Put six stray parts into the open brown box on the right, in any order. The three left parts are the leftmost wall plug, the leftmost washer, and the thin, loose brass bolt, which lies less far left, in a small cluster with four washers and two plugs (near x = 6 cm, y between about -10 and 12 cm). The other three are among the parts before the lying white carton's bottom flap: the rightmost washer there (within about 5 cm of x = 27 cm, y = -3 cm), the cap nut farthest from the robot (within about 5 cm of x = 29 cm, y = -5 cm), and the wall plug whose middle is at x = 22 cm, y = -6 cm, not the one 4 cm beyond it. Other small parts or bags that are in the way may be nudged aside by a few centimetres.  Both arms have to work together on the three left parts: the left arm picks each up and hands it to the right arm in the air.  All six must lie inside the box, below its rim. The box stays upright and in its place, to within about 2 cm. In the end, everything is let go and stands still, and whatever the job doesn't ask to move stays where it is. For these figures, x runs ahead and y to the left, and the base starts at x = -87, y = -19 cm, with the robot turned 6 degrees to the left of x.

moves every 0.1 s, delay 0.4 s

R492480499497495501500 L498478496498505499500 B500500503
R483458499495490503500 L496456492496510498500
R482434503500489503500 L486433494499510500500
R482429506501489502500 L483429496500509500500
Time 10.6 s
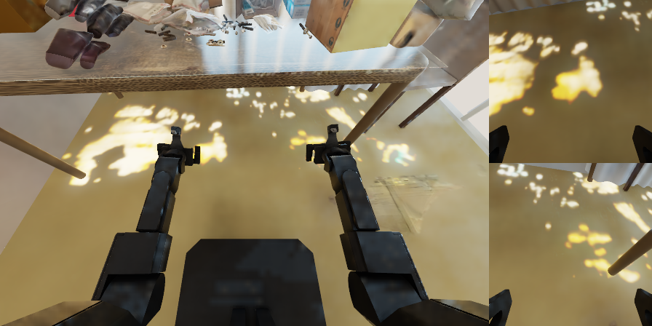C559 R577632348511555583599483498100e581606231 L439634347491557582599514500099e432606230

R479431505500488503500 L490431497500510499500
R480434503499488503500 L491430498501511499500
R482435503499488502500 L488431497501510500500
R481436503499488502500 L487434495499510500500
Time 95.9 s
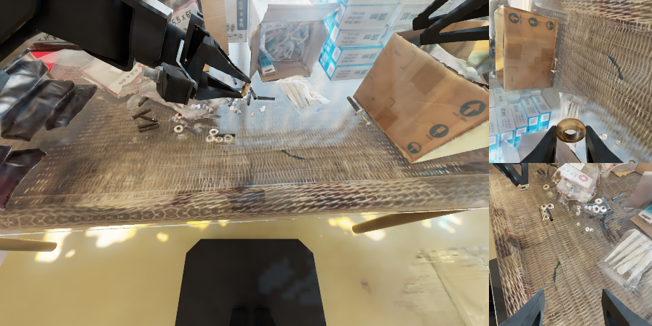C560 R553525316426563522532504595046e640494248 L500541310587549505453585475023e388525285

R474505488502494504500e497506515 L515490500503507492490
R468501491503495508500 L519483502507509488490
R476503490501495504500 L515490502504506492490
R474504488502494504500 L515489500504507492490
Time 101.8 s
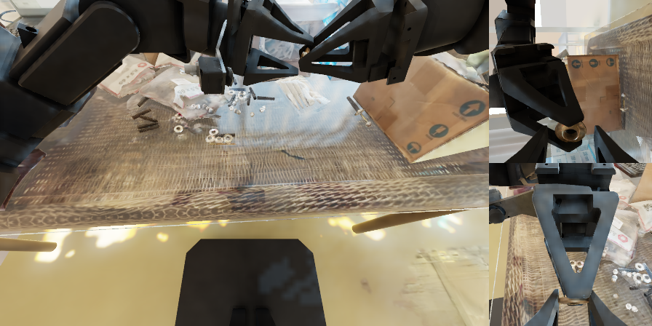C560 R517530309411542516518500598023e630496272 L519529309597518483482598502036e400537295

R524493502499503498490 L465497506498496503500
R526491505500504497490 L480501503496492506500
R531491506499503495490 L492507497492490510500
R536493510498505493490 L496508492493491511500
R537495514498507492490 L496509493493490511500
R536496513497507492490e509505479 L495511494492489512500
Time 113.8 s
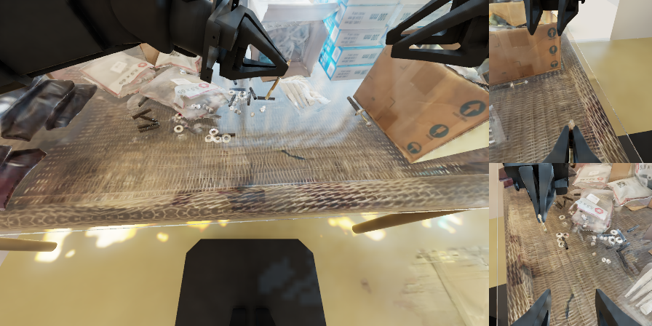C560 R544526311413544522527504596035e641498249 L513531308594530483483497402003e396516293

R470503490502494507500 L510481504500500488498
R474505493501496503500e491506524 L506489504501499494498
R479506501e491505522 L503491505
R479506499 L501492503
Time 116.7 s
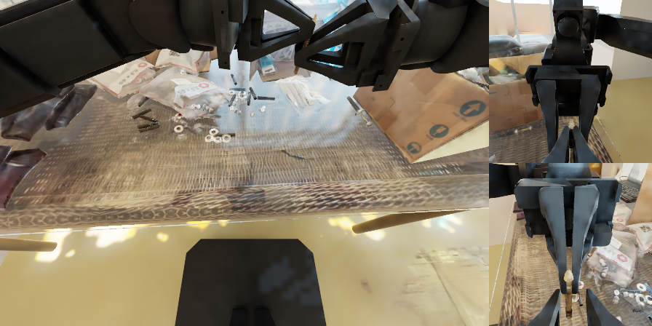C560 R515529309405526517518500598012e631499273 L518521309598503483483500401003e398523295

R500500498
R500500498
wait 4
L500500500500501500528
L500500500500501500528
L500501501499500500521
L499501502
L499501501
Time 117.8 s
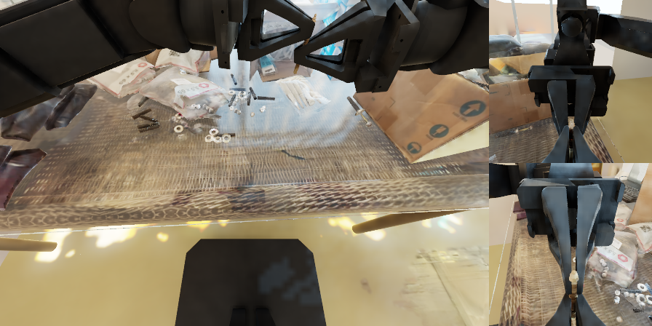C560 R515529309405526517518500598003e631499273 L518521309598504482482500402006e398523295

hold
hold
R515498501499501498498 L493501502
R530495501499502496498 L487501503500499501500
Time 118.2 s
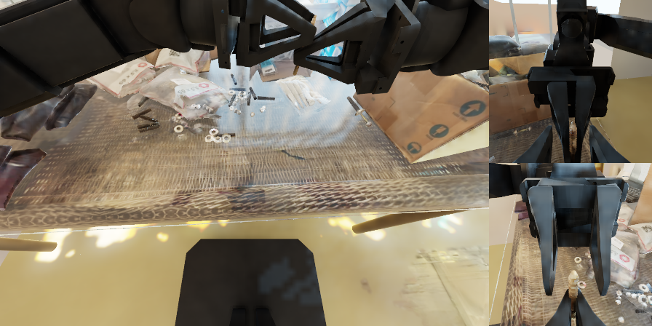C560 R515529309405526517518500598003e631499273 L519521308598503482482500402029e399523295

R540491507499505497498 L483501505
R541492513498506494498 L480500505
R539497515496507490498 L481499505500499501500
R535496516497507491498 L483498506
R535496514496507491498 L483498505501498503500
R538499514495507490498 L482499503501498504500
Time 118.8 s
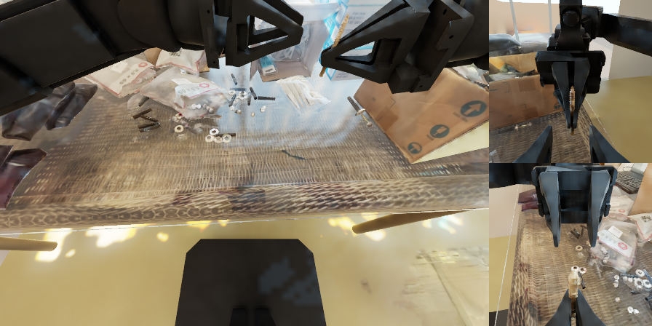C560 R525528307407533516517502598003e636499263 L514521309598504482482500402029e396522293

R536497514497506491498e507505483 L483499502501498503500
R537497515496507491498e506506485 L483501501500497504500
R536494514496506492498 L483501499500498505500
R535496514497506492498 L483501498501499505500
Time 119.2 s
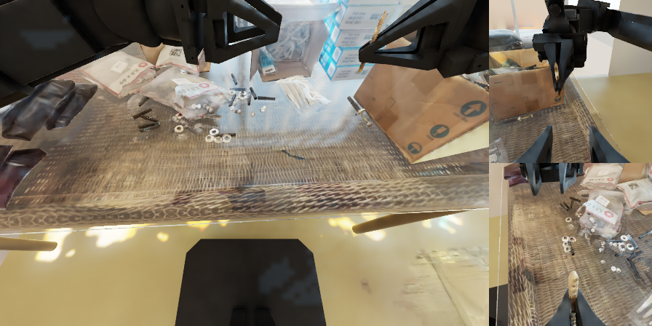C560 R538529310415549519524504597003e639498255 L508521310598507482482499402029e392521289

R536494514497507492498 L485503496500499505500
R537495513496507491498 L484503496500498506500
R535495513497507492498 L484502495501499506500
R536497512497506492498 L485501494500499505500e490498487
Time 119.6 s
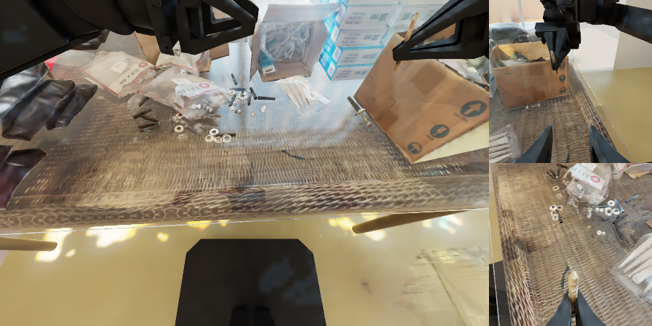C560 R551530313424562519529507595003e641499250 L502520311598511486486500401029e388518285

R538497511496506490498 L485503495500499505500e491499488
R536497512496507492498 L485501495501499504500
R535496512496506492498 L484501496500499505500
R538498511495506490498 L484500495501499506500
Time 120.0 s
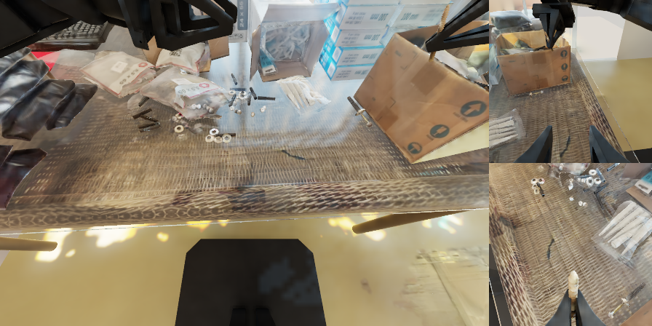C560 R565530317437575520537506593003e642498247 L495521311597520489488499401029e383514280

R534496512497506492498 L485501496501499505500
R533496511497506492498 L485503495500499505500
R535498511495505490498 L485504496500498506500
R531497511496505491498 L485502496500499505500
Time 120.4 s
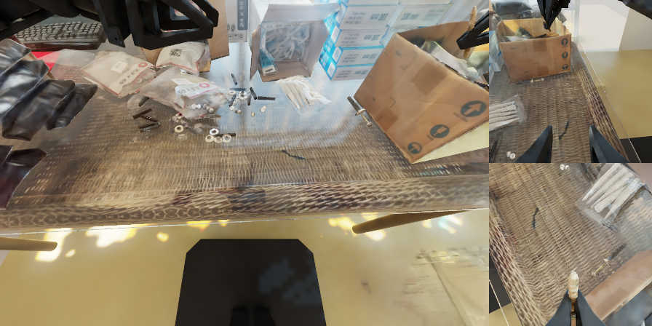C560 R578530320449584519542506590003e642497246 L490521311596526490490499400029e381513276

R531498512496505491498 L485502495500499505500
R534501511496505490498 L485503497500498506500
R533502512496506491498 L485502497500498505500
R528513509497505491498 L485502497500499505500
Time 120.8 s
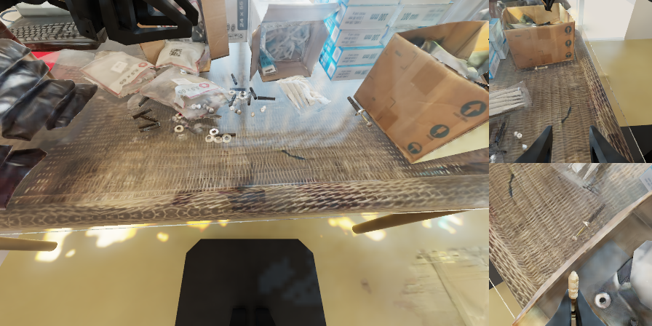C560 R594531323466593516550504586003e641496247 L483521311594534493493500400029e378511271

R523524507498504493498 L484503497500499505500
R517530504497503496498 L485502499500498505500
R512523501497502497498 L489502500499498503500
R506518500 L492502500500498502500
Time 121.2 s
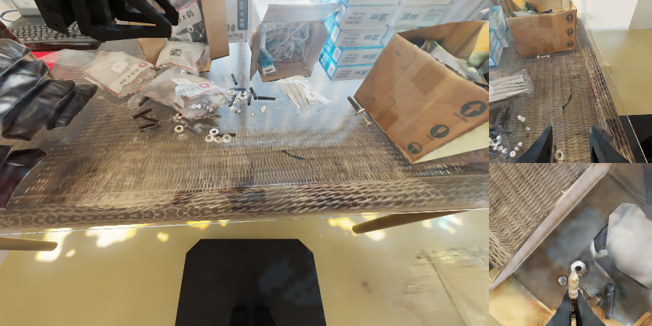C560 R606532327479597512555501583003e639491249 L478521310591541495495500400029e375508267

R503517501 L492503500500499503500
R502521498 L491502500
R503518497 L493501500499498502500
R502515496 L493502501499498502500
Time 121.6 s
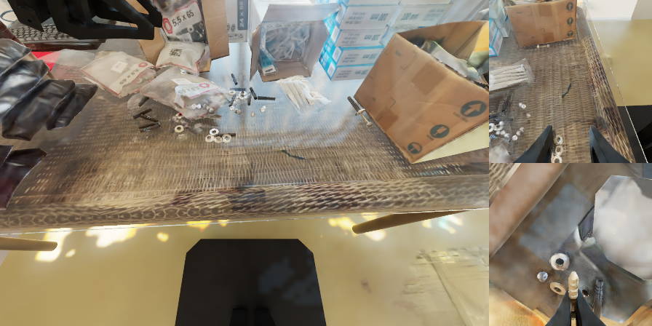C560 R611540329486598511557499582003e639491251 L473521310589546497496500400029e374507264

R501513497 L494502498e497504496
R501513497 L495503499e498504497
R502512497 L495502500499499500500
R502512496 L495502500
